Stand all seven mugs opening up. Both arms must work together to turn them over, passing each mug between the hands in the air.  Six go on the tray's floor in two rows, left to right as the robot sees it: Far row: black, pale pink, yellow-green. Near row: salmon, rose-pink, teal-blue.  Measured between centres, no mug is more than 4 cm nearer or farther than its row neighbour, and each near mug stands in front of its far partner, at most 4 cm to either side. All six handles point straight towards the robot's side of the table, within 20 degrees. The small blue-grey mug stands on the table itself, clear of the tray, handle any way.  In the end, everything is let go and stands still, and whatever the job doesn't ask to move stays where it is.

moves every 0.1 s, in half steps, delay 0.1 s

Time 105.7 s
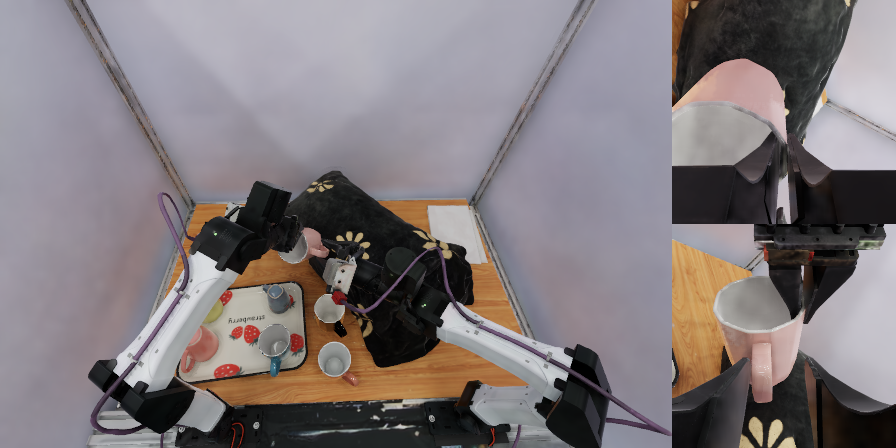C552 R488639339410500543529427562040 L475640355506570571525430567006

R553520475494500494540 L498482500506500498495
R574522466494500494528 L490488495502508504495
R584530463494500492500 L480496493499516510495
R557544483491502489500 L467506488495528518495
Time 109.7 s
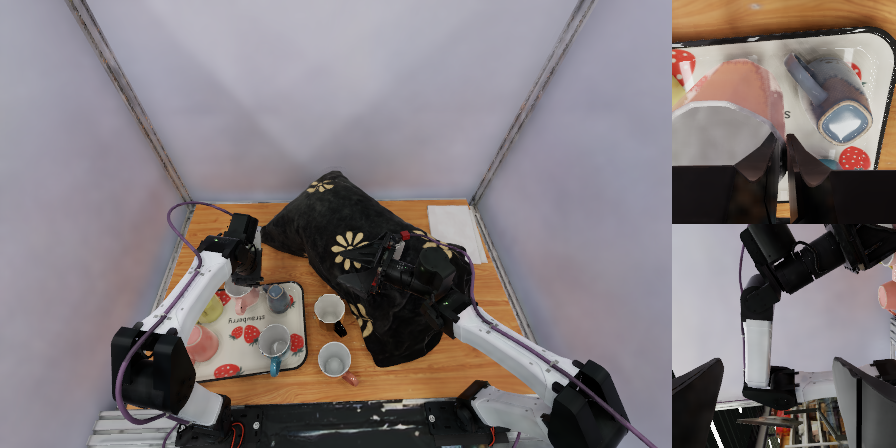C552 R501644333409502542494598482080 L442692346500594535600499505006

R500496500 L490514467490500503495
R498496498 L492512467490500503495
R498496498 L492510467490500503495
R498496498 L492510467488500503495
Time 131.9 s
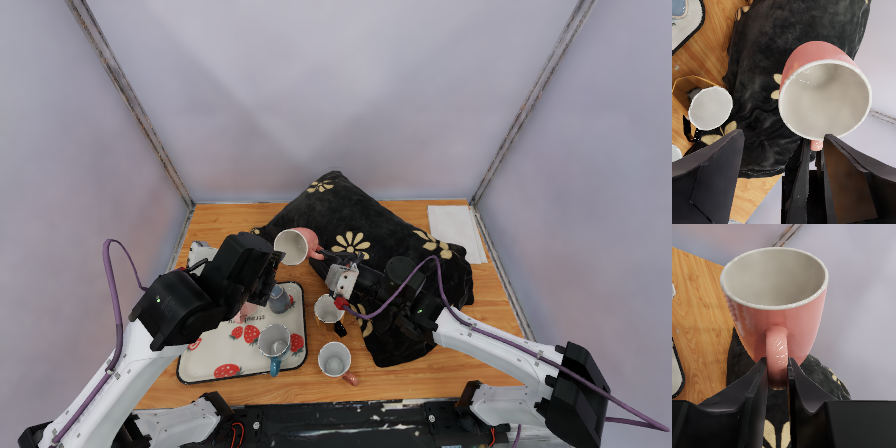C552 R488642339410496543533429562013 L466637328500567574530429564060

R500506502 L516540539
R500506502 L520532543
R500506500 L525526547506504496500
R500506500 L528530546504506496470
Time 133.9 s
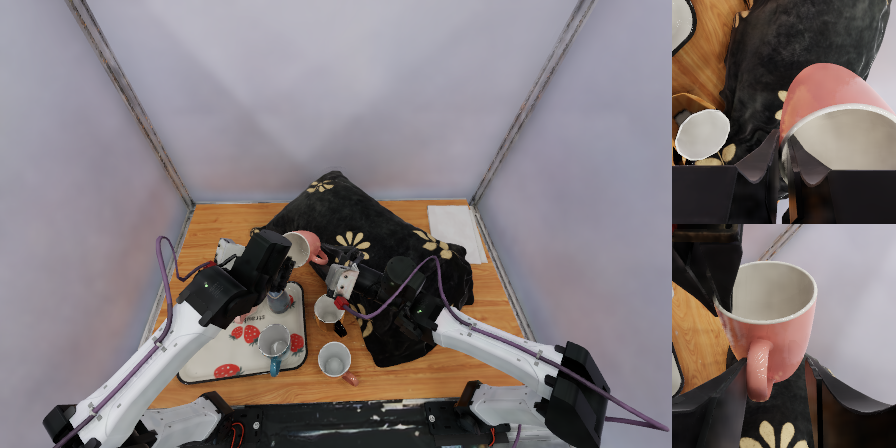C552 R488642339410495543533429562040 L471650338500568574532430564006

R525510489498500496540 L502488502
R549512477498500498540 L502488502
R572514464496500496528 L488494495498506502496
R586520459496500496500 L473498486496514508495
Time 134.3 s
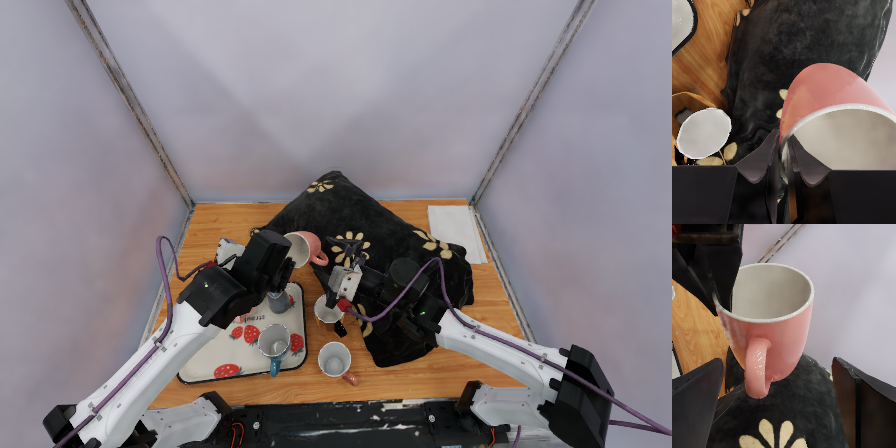C552 R492641336410493542534428561080 L471650338501568573533431564006

R562524473494500494500 L453506473491526518496
R531540486491500489500 L438510461489534523496
R506554498450494503500 L431514446485542525495
R500564502411490519500 L431522440482548527495
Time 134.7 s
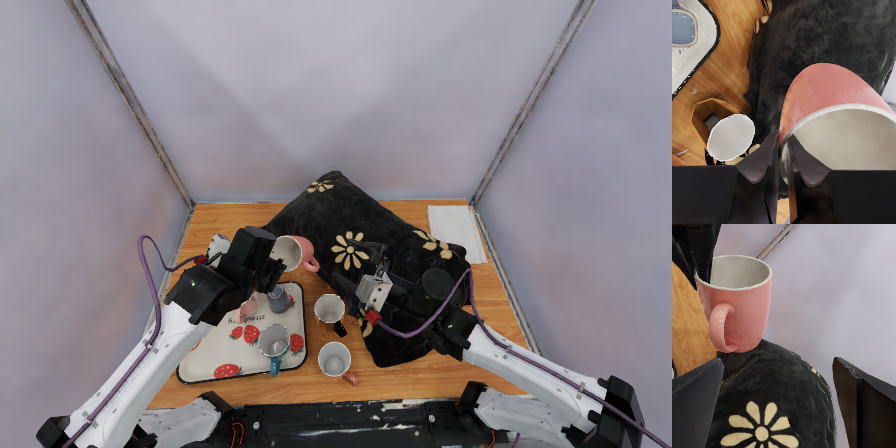C552 R500637332410489542538432563080 L461651334503573568549439563006

R502558504380488537500 L435532436478552531495
R498546502363488549500 L441538437476554531495
R494534498357486554500 L443540435474556531495
R492528494353484558500 L441538435476556531496
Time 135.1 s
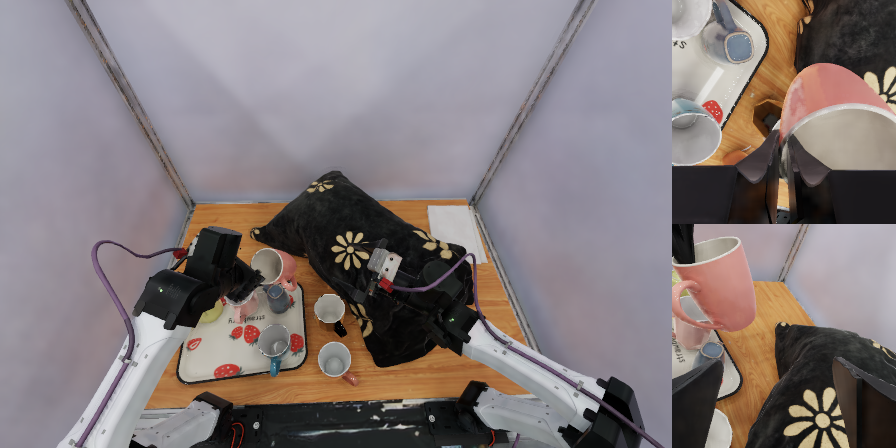C552 R501640334410492544544477587080 L451655329504579561567452557006

R494526492350484560500 L442536433476556531495
R495526490348484562500 L442534431476556529496
R495518490350484564500 L444536429474558529495
R495512490352484566500 L442536429474556529495
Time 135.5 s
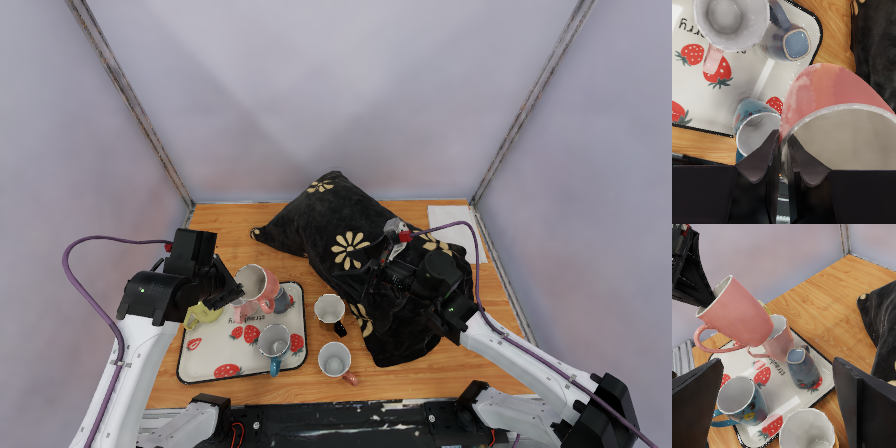C552 R500642333410494543536548580080 L440659322503586552584470545006

R496512492354486566500 L442538429473558527495
R496516494352486564500 L442538429473556527495
R498522494352486564500 L446540429471556526495
R500522498352486564500 L450544431471558526495
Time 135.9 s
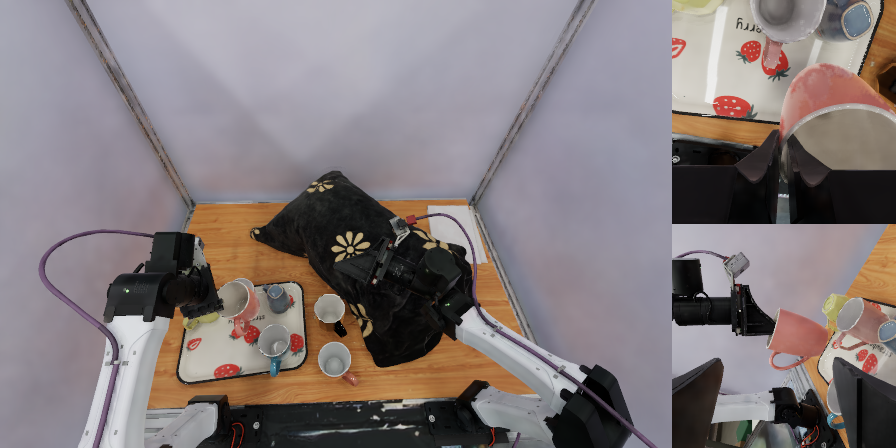C552 R499640332410493543508594534080 L429663316499591542595488528006

R506522504386492542500 L461562438475548521495
R510518509419496520500 L467580444477538515495
R509514511452498503500 L478574455483528509495
R508518508468500496500 L487576473492518504496
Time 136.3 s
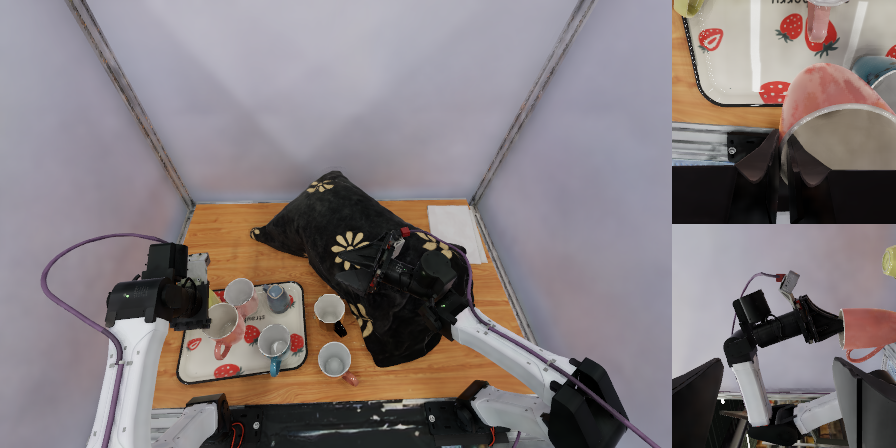C552 R500642332410496543491599491080 L423673308497595531600500510006

R506514504480500495500 L497576490498512502495
R504512502486500495500 L500580494500506498496
R504512502488500495500 L504572496
R506508502490500497500 L504546500
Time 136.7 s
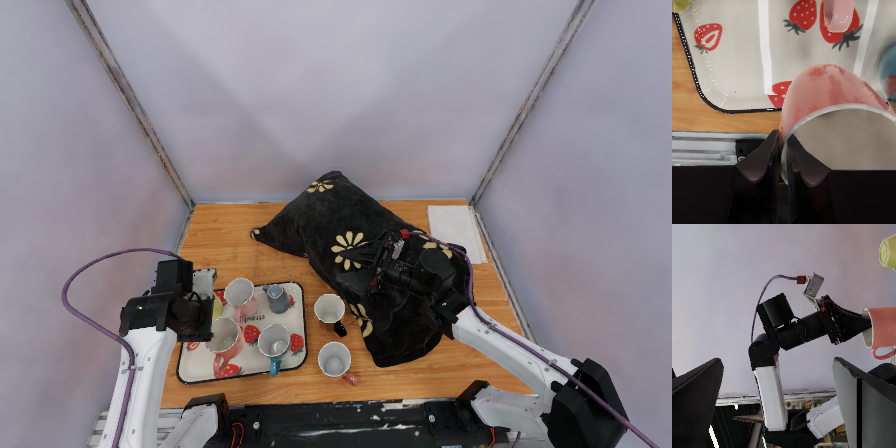C552 R500642333409499542492599485080 L422684306497595530600502505006

R506506502492500498500 L504538500
R504504500 L506534498
L506538492
R500496496 L507536488496500496496
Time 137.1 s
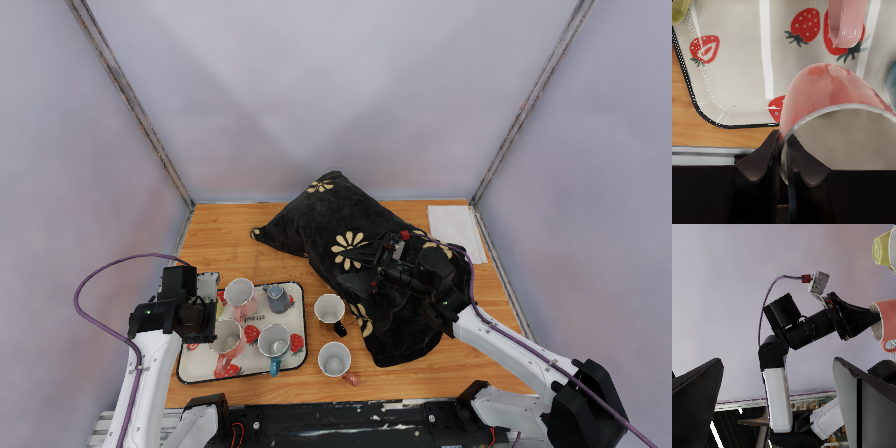C552 R500644333410502543494598481080 L422689308496595532600502505006

R500494498 L507532488
R500494498 L507528488
L507528488496500496496
L507528486496500496496
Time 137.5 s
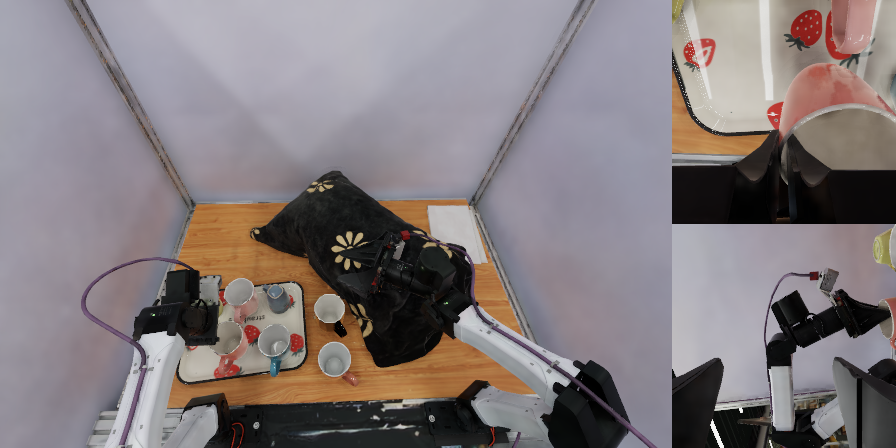C552 R501643333409502542493598482080 L422693308496594533600502505006

L507526486494500496496
L507520486494500496496
L507514486494500496496
L507512484494500496496
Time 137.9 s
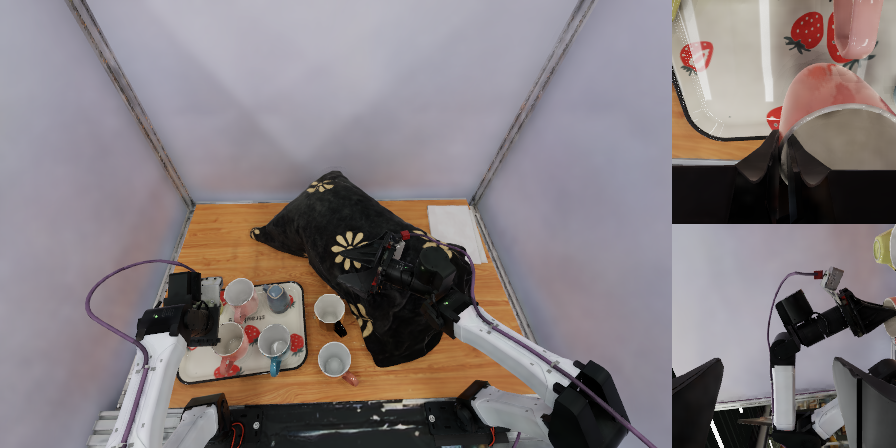C552 R501643333409502542493598482080 L422694308496594533600502505006

L509512482494500496496
L509512482494500496496
L509510484494500496496
L507506488496500496496
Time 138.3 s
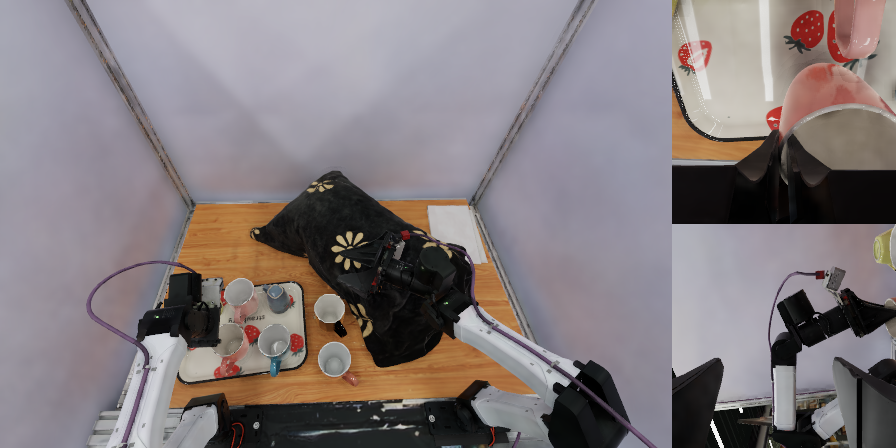C552 R501643333409502542493598482080 L422695308497595532600502505006

L507502490
L505502490
L502502492
L502502494
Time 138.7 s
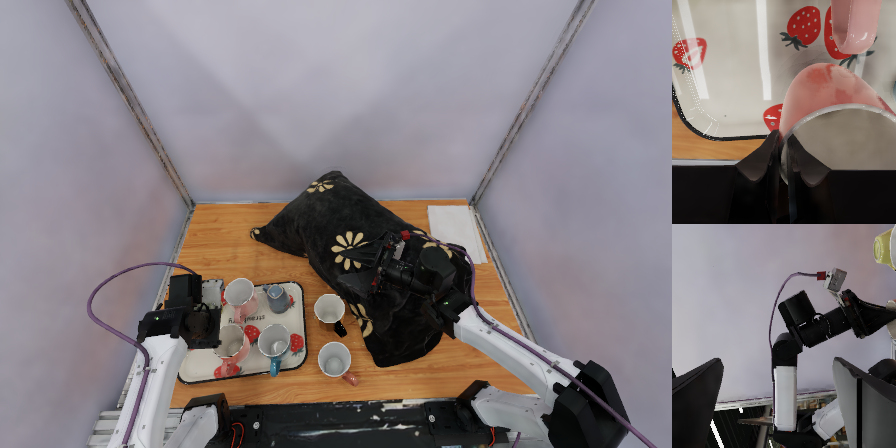C552 R501643333409502542493598482080 L423696307498595532600501504006

L500502496
hold
hold
hold
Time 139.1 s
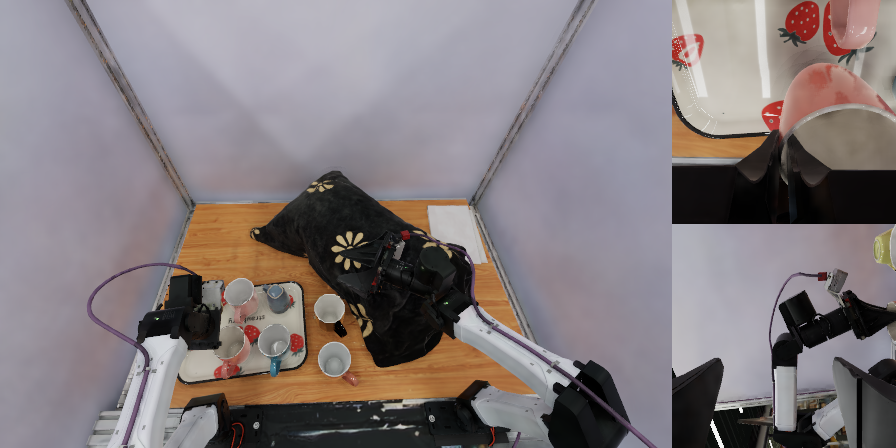C552 R501643333409502542493598482080 L423696306498595531600500505006

hold
R526494495 L500502500500498500496
R553486491 L500506500500496500496
R579482486 L500508498500492500496
R589492483 L500508500500490500496
R581512480490496493500 L498506502502490500496
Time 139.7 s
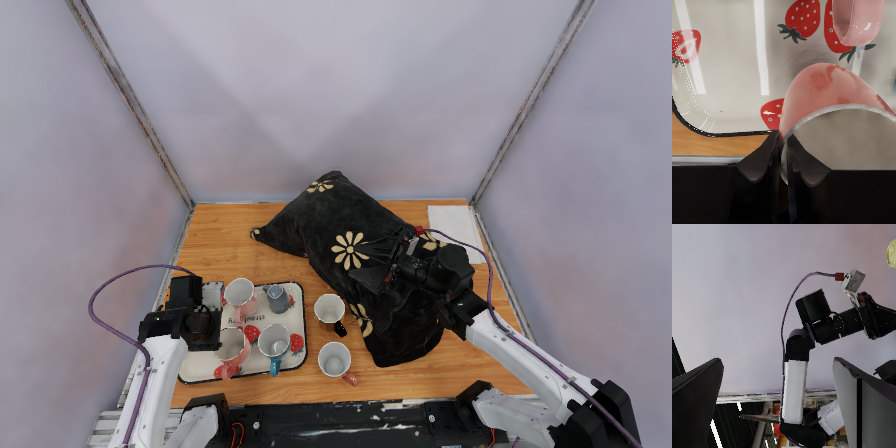C552 R511634332411495545489599489080 L423697305499596529600500506006

R575528480484494491500 L498504504504490502496
R575534482480492491500 L498504506504488502496
R573534480480492491500 L496504508504488504496
R577528478480492493500 L493504510506488504496
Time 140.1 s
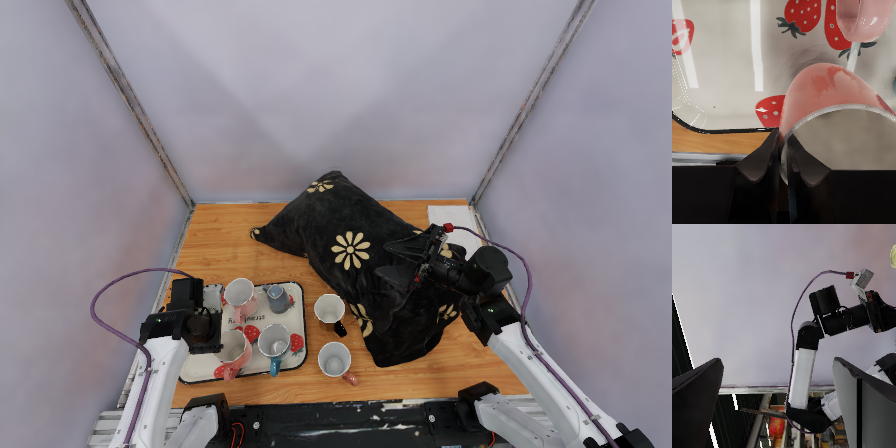C552 R525631330411495546490599491080 L424698304499596528599498511006

R575524476480490495500 L493504510506488506496
R575520478480490495500 L494504508506488506495
R575514478482488497500 L493504510506490506496
R575504476484488499500 L493504510506492506496
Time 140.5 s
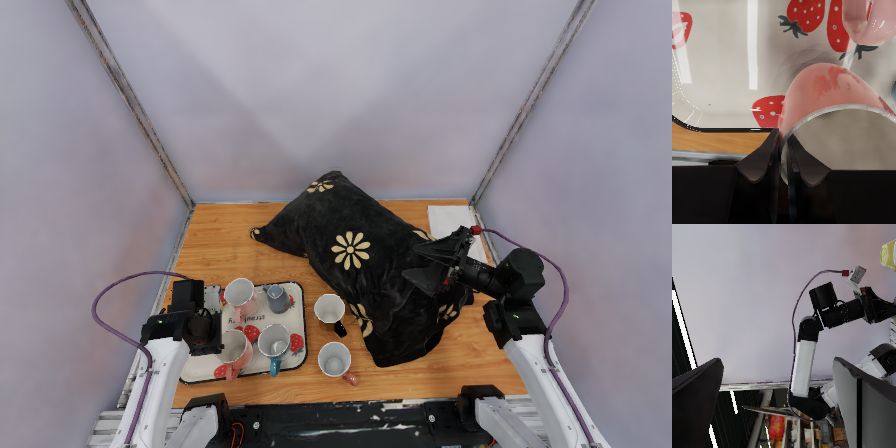C552 R539630328412498547491599488080 L424699304497596528599498515006

R574496474486488499500 L495504512506492504496
R547498477488486501500 L495506512506494504496
R519504481488486501500 L495506512506496504496
R501514488486486503500 L495510512506498506495
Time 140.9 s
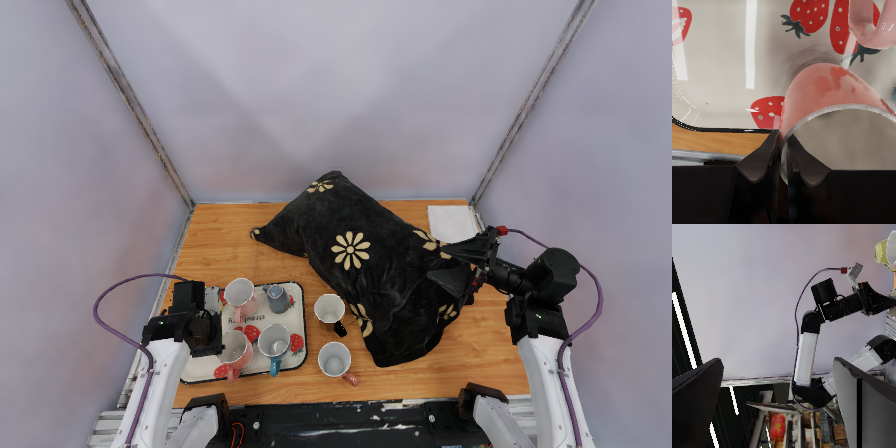C552 R549628326411499546492599488080 L424700304497596528598498518006

R498514496486492503500 L493512514506498506495
R500514502488496503500 L493512514504498506522
R502514506488498503500 L493512514504498506522
R502512506488498503500 L493512514504498504519
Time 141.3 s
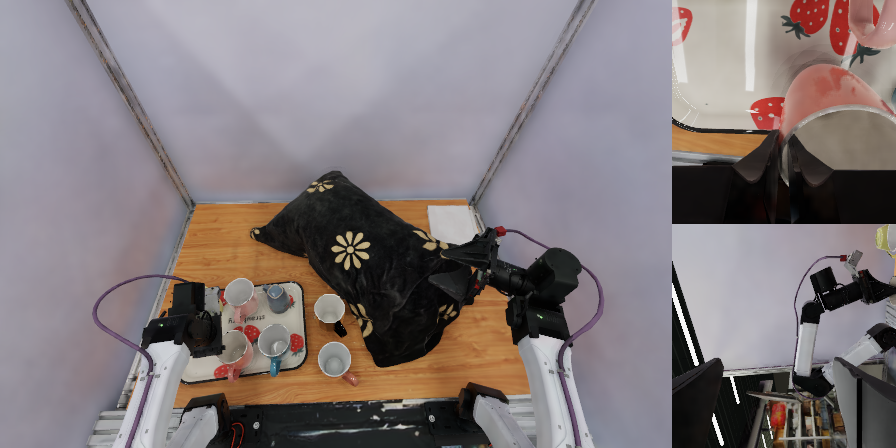C552 R548628324410499543493599487080 L424701304497596529598498518025

R502512508490500503500 L493508510
R502510506492500502500 L496506508
R502506504 L496504506
R500504502 L496504502
